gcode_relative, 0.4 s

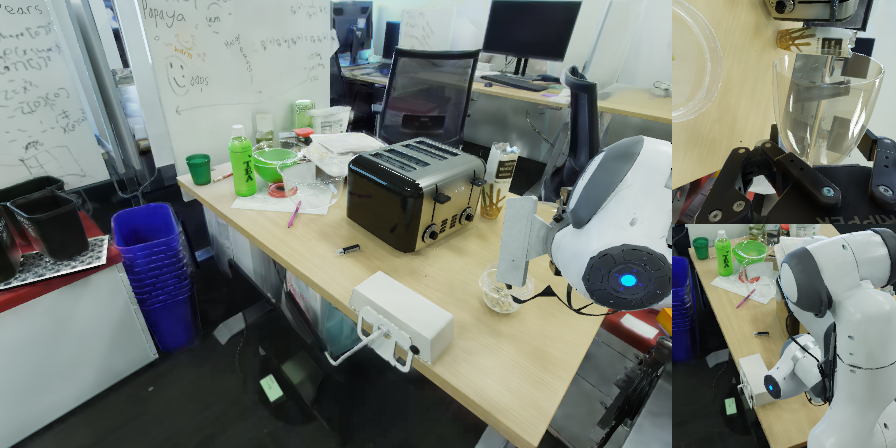R 411 -153 172, 42 -83 -36, 27 -26 93, 77. Camera 238 504 512, 66 -53 -54, -62 -79 1

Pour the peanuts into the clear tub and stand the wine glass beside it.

G91 G1 X2.5 Y-13.0 Z2.3 A7.5 B-13.8 C-6.6 S36.6
